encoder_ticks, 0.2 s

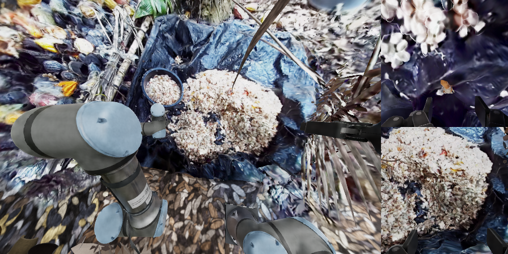R joints -72 -53 -111 -78 81 17, 372 -345 522, 47 -1 -88, -2 -100 0, 88. L joints -81 -128 -120 0 106 153, 598 321 40, 31 34 -89, -64 76 7, 59. Camera 226 -38 807, 37 11 -92, 13 -99 -7
1227,1440,781,1156,2972,2236,88,1130,594,683,2047,3260,3791,59

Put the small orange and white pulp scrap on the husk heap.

1227,1440,781,1156,2972,2236,88,1129,589,682,2055,3261,3784,58
